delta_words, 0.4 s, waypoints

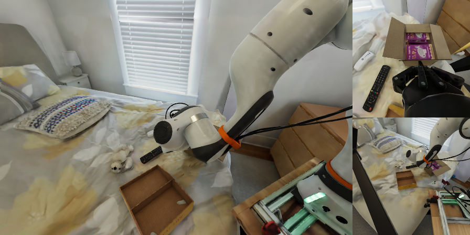R 103 494 483, 39 72 58, 82 1 -57, 0. Camera 624, 2 56 83, 100 -4 0

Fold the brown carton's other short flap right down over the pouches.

R right 55 down 18 away 55 tipnear 2 ccw 1
